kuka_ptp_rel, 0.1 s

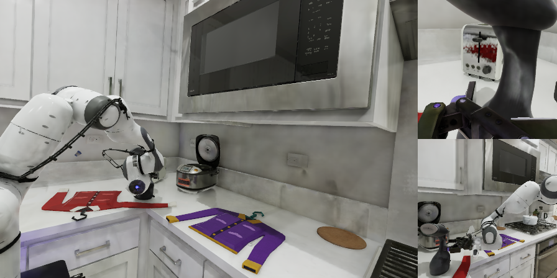R joints -6 25 33 -119 138 133 9, 622 408 159, 56 83 -3, 83 -56 6, 87. Camera 29 -705 440, 70 71 -4, 71 -70 7

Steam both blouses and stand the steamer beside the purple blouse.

PTP_REL {A1 0.60, A2 0.93, A3 -0.01, A4 1.35, A5 0.22, A6 0.73, A7 -0.31}
GRIP(86.9)
